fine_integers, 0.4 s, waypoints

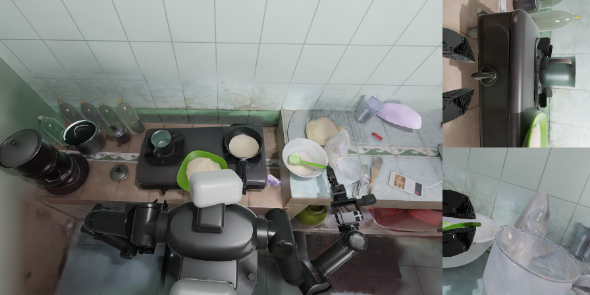R 355 -531 341, 97 8 -24, -19 -35 -92, 11. L 207 320 109, 97 0 -26, 0 -100 0, 38. Camera -128 -41 1395, 47 3 -88, 6 -100 0
35524,-53132,34123,-16910,10851,-12519,1119,20679,31992,10871,24911,17,19093,3820

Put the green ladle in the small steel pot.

35743,-50275,44584,-17089,10601,-12567,0,20674,31979,10864,24912,18,19096,3828
